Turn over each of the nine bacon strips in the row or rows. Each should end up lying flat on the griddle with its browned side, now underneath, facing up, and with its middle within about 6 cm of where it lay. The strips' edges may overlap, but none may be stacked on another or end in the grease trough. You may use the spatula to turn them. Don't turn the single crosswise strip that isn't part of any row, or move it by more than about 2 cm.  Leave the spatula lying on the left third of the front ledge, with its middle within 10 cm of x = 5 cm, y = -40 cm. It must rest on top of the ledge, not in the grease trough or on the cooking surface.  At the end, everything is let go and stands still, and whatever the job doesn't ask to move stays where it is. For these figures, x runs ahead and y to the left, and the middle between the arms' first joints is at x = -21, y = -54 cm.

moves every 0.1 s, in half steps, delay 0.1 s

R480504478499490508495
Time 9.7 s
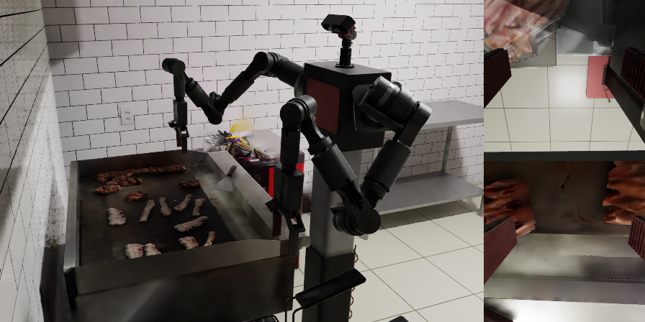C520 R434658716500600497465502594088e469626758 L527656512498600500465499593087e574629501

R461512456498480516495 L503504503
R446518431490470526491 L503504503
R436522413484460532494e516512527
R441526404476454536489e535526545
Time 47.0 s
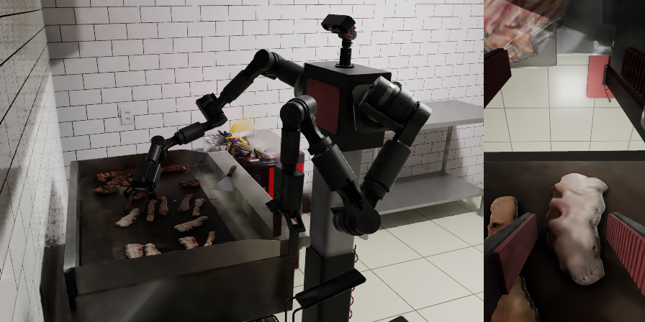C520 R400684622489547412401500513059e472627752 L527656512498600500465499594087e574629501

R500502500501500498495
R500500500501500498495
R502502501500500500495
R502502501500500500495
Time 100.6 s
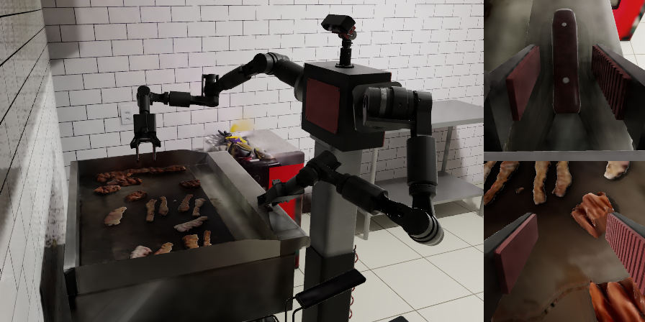C520 R400658687513564424402500483058e464611779 L520670615473559576594500533044e604628494

L402450505507510505500
L380472501507512505500
L372490500508512501500
L373498505508512501500
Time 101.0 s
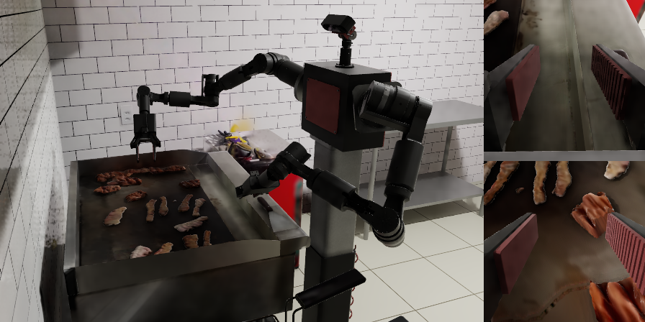C520 R400658687513564424402500483058e464611779 L500663615478556580597501526044e585629498

L375512505509510499500
L379522505509512499500e396500575
L383536506509510499500e396494587
L384540509509510499500
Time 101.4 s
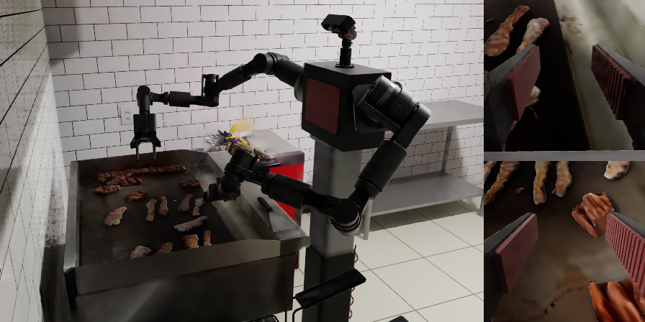C520 R400658687513564424402500483058e464611779 L474668614485551585599502516044e563627510

L412536508506508496496
L435522508506504496500
L466510505
L490500505
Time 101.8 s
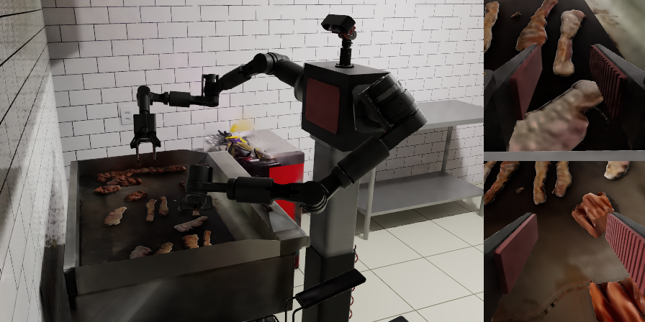C520 R400658687513564424402500483058e464611779 L458674615490548587599501511041e546622524

hold
hold
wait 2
L499508515
L499520527
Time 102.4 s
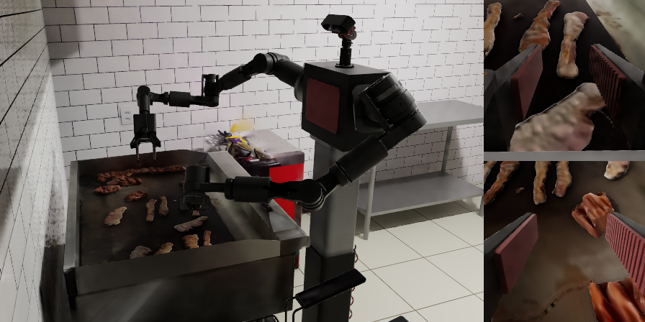C520 R400658687513564424402500483058e464611779 L457675616490547588599500511041e544621526

L498526535
L498528540
L499522532500498500500
L501516522
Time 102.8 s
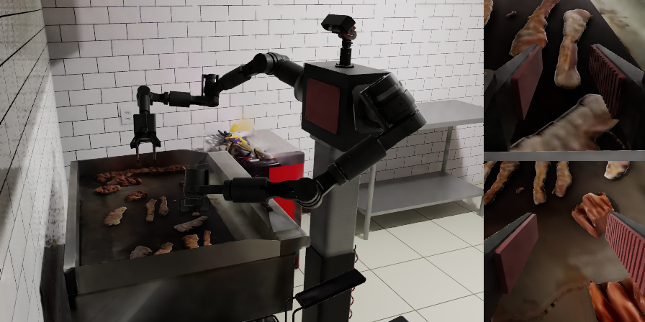C520 R400658687513564424402500483058e464611779 L456679623490547588599500511041e543622530

L500514511
L501518503
L500512500
hold
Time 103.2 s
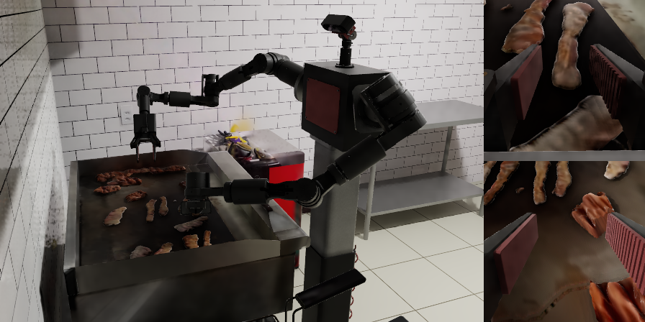C520 R400658687513564424402500483058e464611779 L457683624490547587599500512041e543623532

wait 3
L500502500
L500504500
L500504500
L500504500
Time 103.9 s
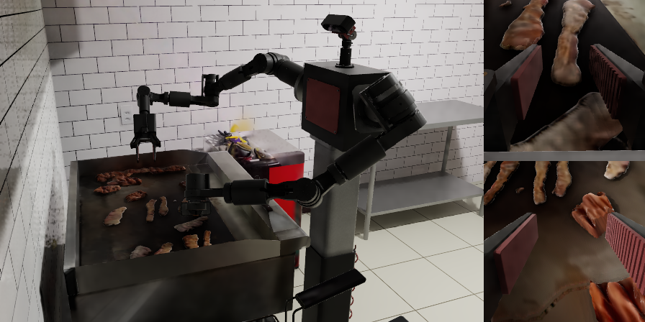C520 R400658687513564424402500483058e464611779 L457684624490547587599500512041e543623533

L500506500
L500506500
hold
L500500500
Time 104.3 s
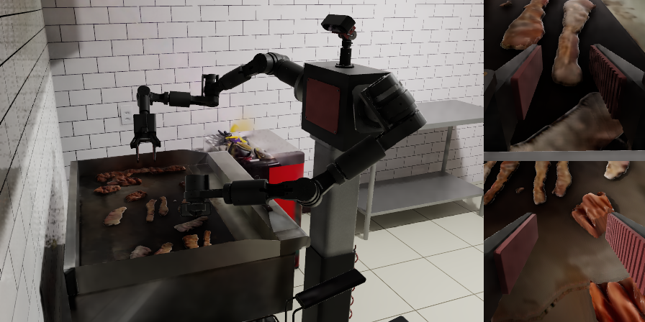C520 R400658687513564424402500483058e464611779 L456684624490547588599500512041e543623533

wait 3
L500502500
L500504500
L500502500500500500495
L500500500500500500495
L500500500500500500495
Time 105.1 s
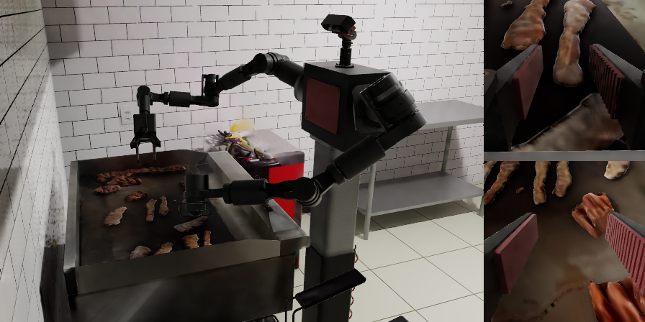C520 R400658687513564424402500483058e464611779 L456684625490547588599500512038e543623533

L500500500500500500495
L500500500500500500495
L500500500500500500495
L500500500500500500495
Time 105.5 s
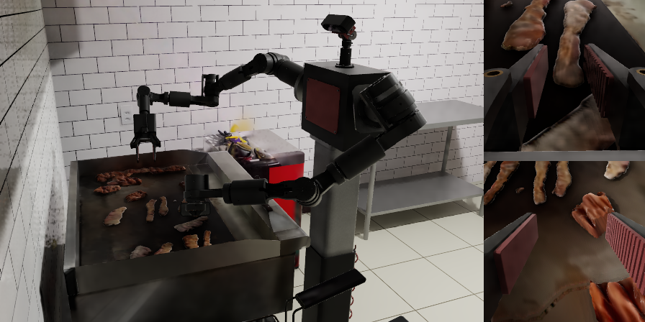C520 R400658687513564424402500483058e464611779 L456684625490547588599500512031e543623533

L500500500500500500495
L500500500500500500495
L500500500500500500495
L500500500500500500495
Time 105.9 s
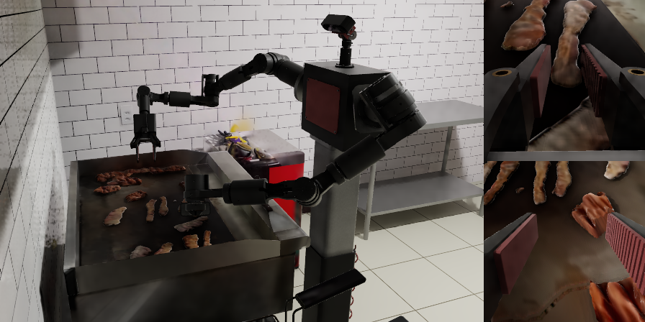C520 R400658687513564424402500483058e464611779 L456684625490547588599500512025e543623533

L500500500500500500495
L500500500500500500495
L500500500500500500495
L500500500500500500508
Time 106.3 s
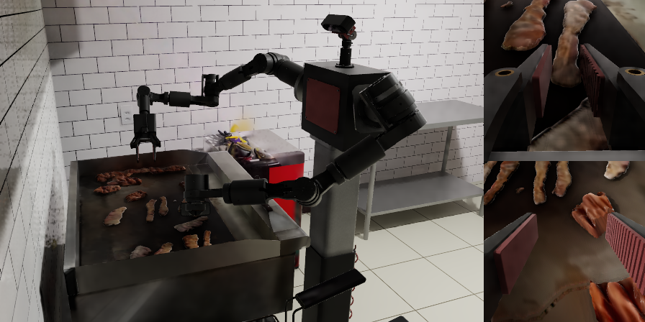C520 R400658687513564424402500483058e464611779 L456684625490547588599500512024e543623533

hold
hold
hold
L500486500501498496500
L501472503502496490500
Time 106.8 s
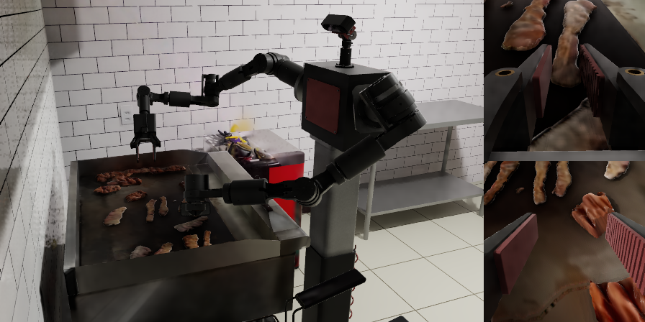C520 R400658687513564424402500483058e464611779 L456684625490547588599499512024e543623533

L504470506507482464500
L506474507511470442500
L509480510513464424500
L510480512513460411500
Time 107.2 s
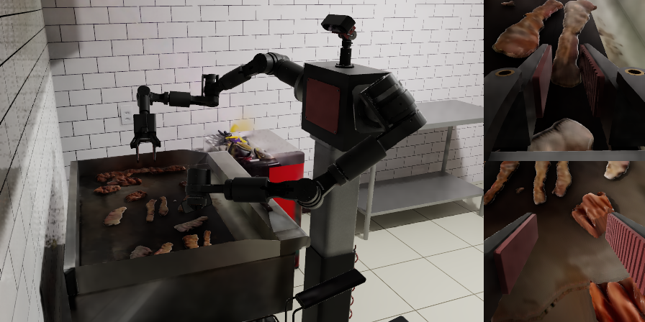C520 R400658687513564424402500483058e464611779 L458678627491545589589464527024e544623532

L512476513514460409500
L512472513514458409500
L510468512513460407500
L511466510513462407500e503502499
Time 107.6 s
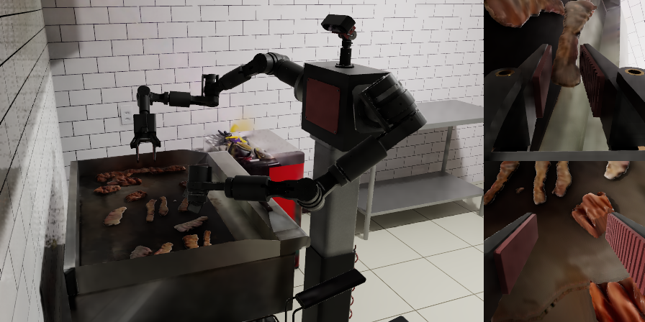C520 R400658687513564424402500483058e464611779 L461673630493541591519411542024e544623530

L511464510513462407500e504504499
L512462515512464409500
L512466513511466406500
L512468513511466406500
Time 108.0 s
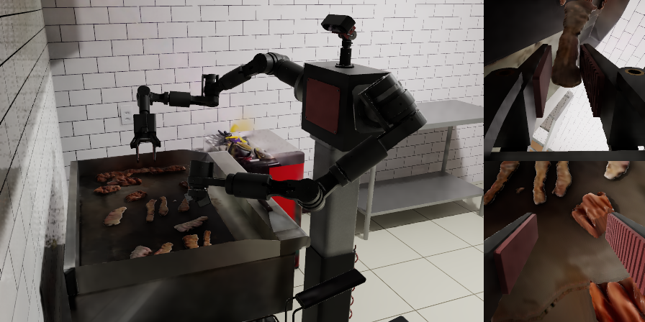C520 R400658687513564424402500483058e464611779 L463666633495538592451419531024e544623529

L509478510509470418500
L509488510506476430500
L504510501504484455500
L498526495502492477500
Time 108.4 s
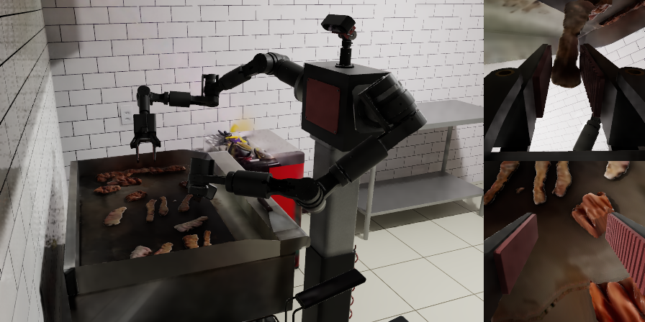C520 R400658687513564424402500483058e464611779 L465663635497535594408463511024e544621528

L489534483501494481500
L485536471499494485500
L482536472497494484500
L484542473494494483500
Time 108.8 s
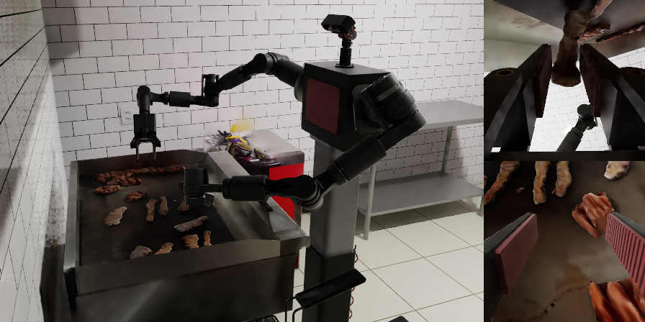C520 R400658687513564424402500483058e464611779 L462670629496536593404474506024e542620530

L487542478490492481500
L490544481488492481500
L496536488490494486495
L498528495491494488495
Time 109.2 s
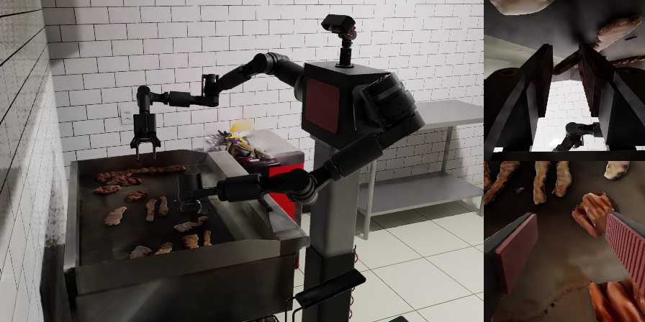C520 R400658687513564424402500483058e464611779 L460679624497543590401487502022e539617532

L501514498496498494518
L500502500500500500522
L500500500500500500517
hold
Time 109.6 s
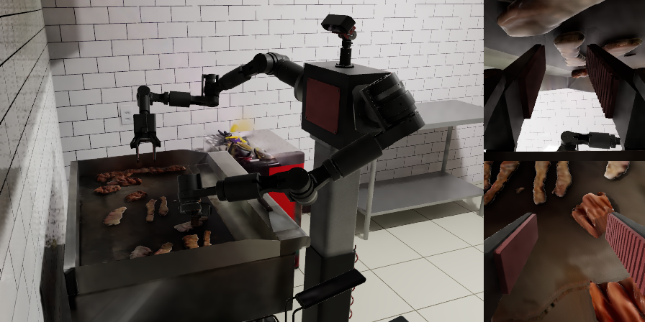C520 R400658687513564424402500483058e464611779 L459682624497546589400491501037e538617533

hold
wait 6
R505506468500502500500 L505472485494500511500
R510510438498506499500 L511444470490498522500
R517514406496508501500 L519446426475500546508
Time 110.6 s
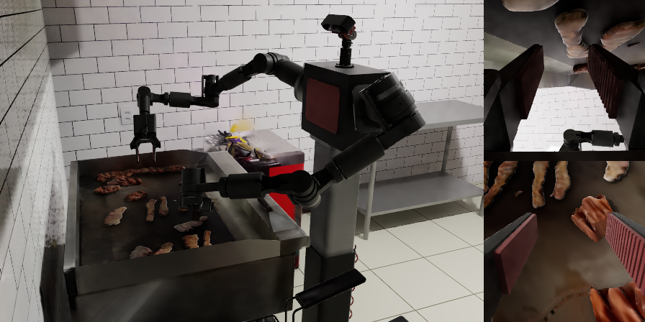C520 R401658683512564424401500484058e464613777 L461677624495547588401486502038e542618527

R520516386494510500500 L517462383458500563508
R524518377494510500505 L523460374449508564511
R524516377493510502505 L527460374445512557508
R526516375493510502505e523546436 L529458374442514547511e552444417
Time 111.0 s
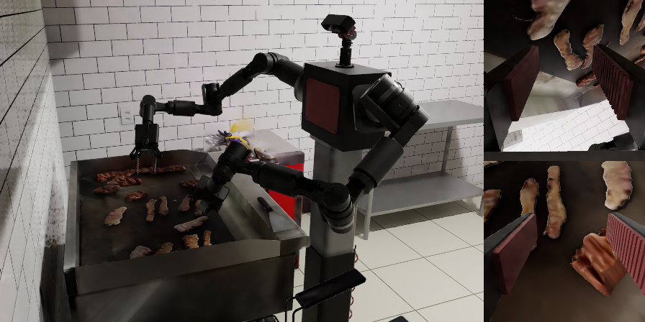C520 R404662660506561421400500493060e468621770 L464668602473565571415449514047e559614500

R526518375494510500500e524544428 L531458375439518539508e539442435
R524516375494510500500 L537460381438522530511
R524516375494510500500 L542460379439524522508
R524516375493510502500 L548460381440530512511
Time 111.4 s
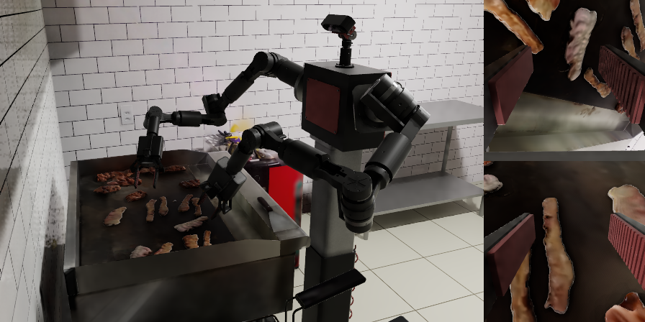C520 R409667635499557418400501502062e473629756 L472660577462582543435443550058e565601486

R524514375493510502500 L551462384444532503508
R526516375496510501505 L556464388449532494511e491456490
R526514375494510500505 L563466393453534489508e491466495
R526514375493510502506e538512407 L569470399464536483511
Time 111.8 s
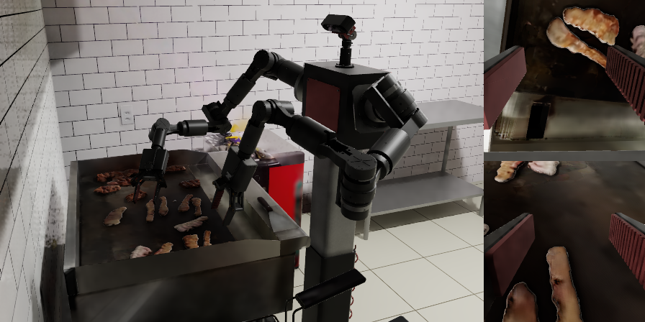C520 R413670609492554416400500510064e478633741 L484653552469594515453471583068e565589481

R524516375493512502500e539506404 L573472399470538478508
R530516372494510500500 L578476398478536473511
R526516375496510501500 L579476401483536470508e516480487
R524514375494512500500 L562480423492528476508e517492489
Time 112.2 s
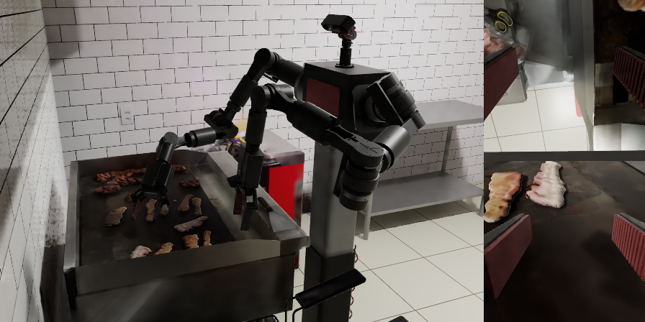C520 R417674584484550415402499519067e485633722 L500648531489599501479497598078e566581479

R527514374494510500500 L547488447498520482505
R524512400496508501500 L525494473499510491500
R519506424496506499500 L507498492
R509504463
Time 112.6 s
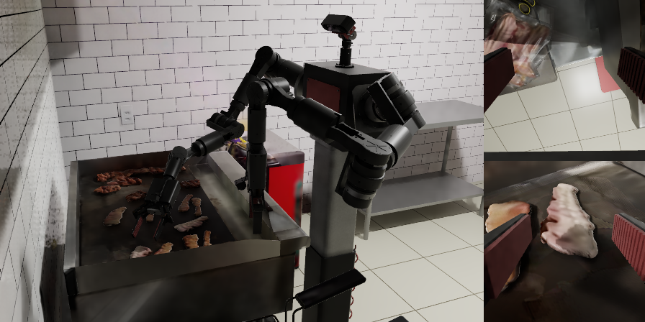C520 R422677561478547415403499525067e490627704 L508646521500600499492501600083e569580477

R506500489
hold
hold
hold
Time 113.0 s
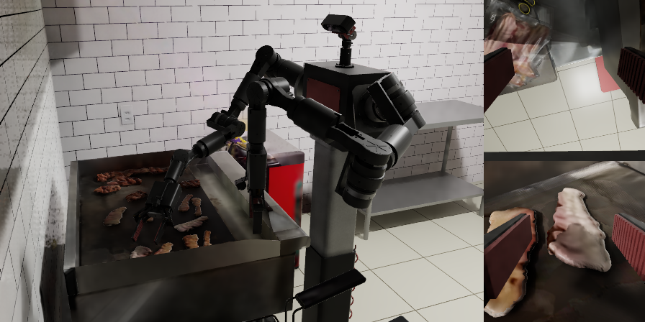C520 R423678558477547415403500526067e491624700 L508646521500600499492501600083e569580477

hold
R493510491
R489522483
R489522483
R491516484
R495516492
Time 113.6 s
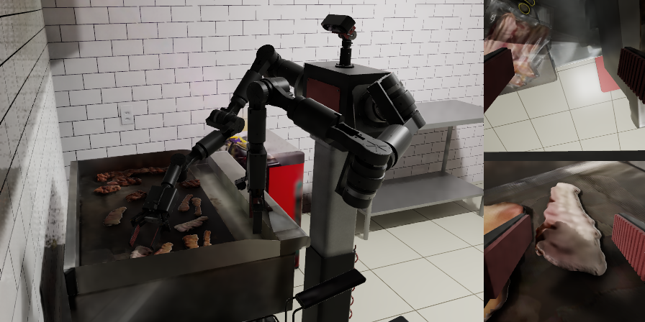C520 R420682556477547415403498525067e491619695 L508646521500600499492501600083e569580477

R501518498
R501514498
R501510498e494474483
R501508498
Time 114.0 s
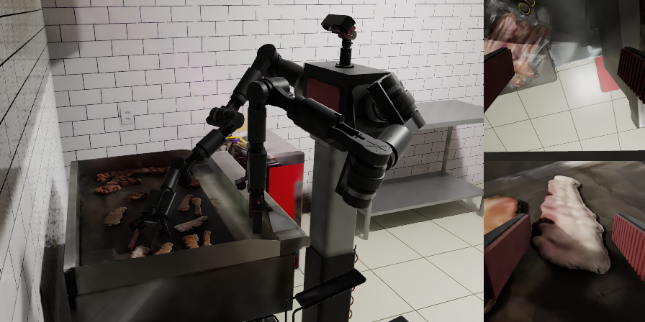C520 R420684555477547415403500526067e490613690 L508646521500600499492501600083e569580477

R497506501
R500500500501500498495
R500498500500500500495
R500500500499500502495
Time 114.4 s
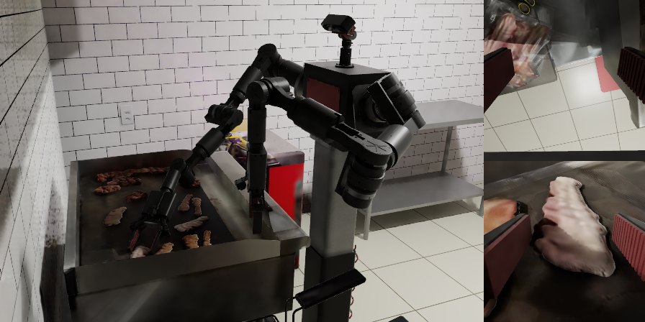C520 R420684554477546414403500526066e489610688 L508646521500600499492501600083e569580477

R499500502500500500495
R499502502500500500495
R500502500502498501495
R502502501501500498495
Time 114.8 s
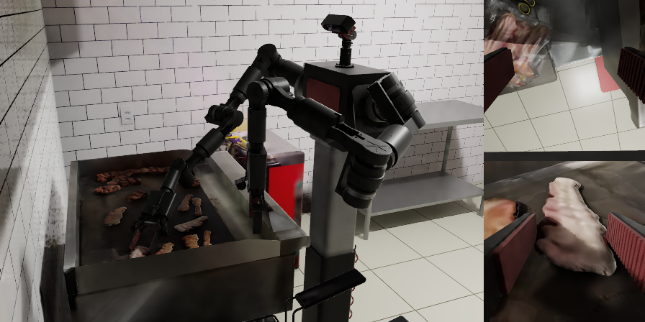C520 R420684554477546414403500526059e489611689 L508646521500600499492501600083e569580477

R500500500500500500495e503508503
R501502503499498502495
R499502502500500500508
hold
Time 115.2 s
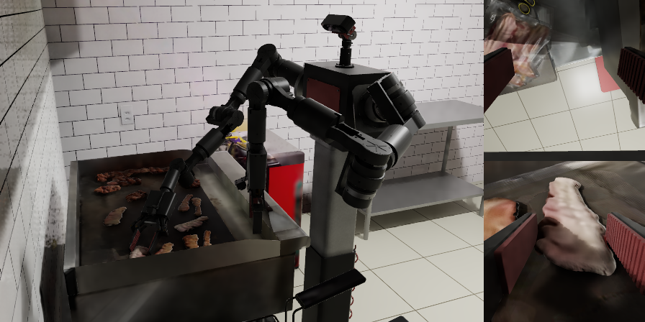C520 R419684554477546414403500525058e490611689 L508646521500600499492501600083e569580477

hold
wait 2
R500486500498504495500
R500472500497506490500
R502470501491514471500
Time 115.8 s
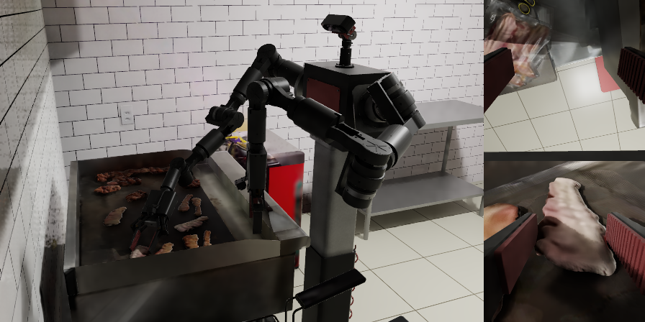C520 R420683554477546414404505528058e490613690 L508646521500600499492501600083e569580477

R497466501482526449500
R496466501477534430500
R495470502475540416500
R491476501474542414500
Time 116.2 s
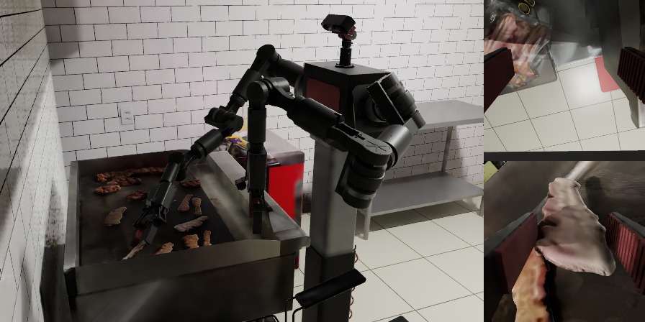C520 R420677554479545413427552544058e489618694 L508646521500600499492501600083e569580477

R493482502473540416500
R493480502475542410500
R496474501475540410500
R493472502475538412500
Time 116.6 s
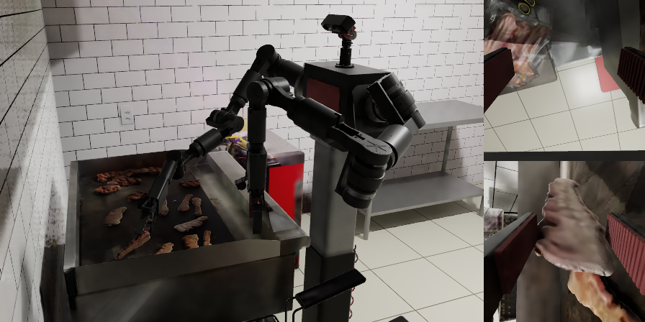C520 R419672554480542411495590543058e490618694 L508646521500600499492501600083e569580477

R493474502475538410500
R493480502476538408500
R491482501477536411500
R493488502478536409500e496494499
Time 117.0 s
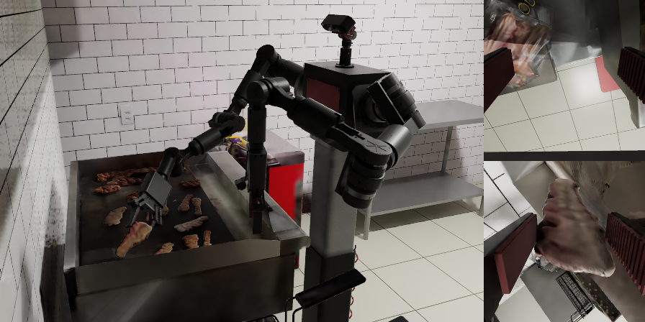C520 R418667554482538409566573517058e491618693 L508646521500600499492501600083e569580477

R493492502479536407500e496496499
R492498504480530420500
R493502502484524432500
R496518505491516456500
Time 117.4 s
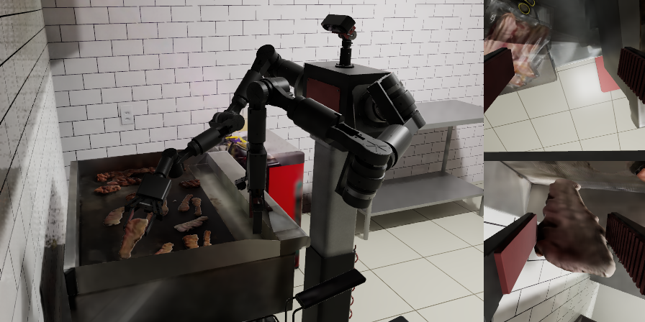C520 R418666554483535408598517489058e491617692 L508646521500600499492501600083e569580477

R495526507495508479500
R498528512498504489500
R500526517
R499528521504500499500
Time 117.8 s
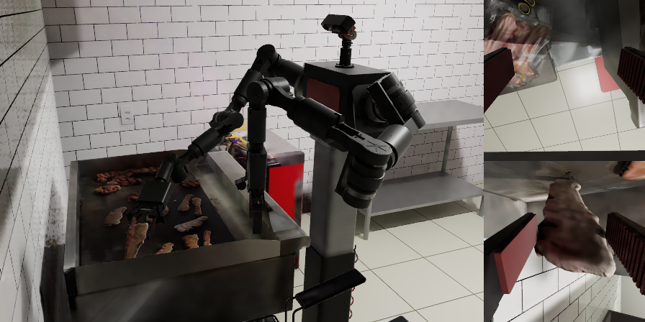C520 R419671555484534407599500483058e490615691 L508646521500600499492501600083e569580477

R498532523509500499500
R501532520511500500500
R499532519513500500500
R499528515511500500500
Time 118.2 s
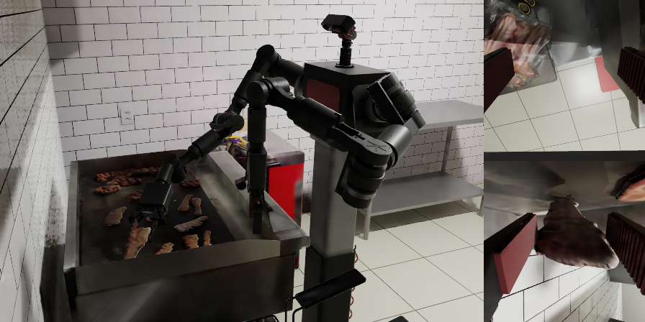C520 R419677558485540409599499483057e490618693 L508646521500600499492501600083e569580477

R497522509511500500500
R495510507506500500518e488498509
R496502505502500501518e492504510
R497502503500500500513
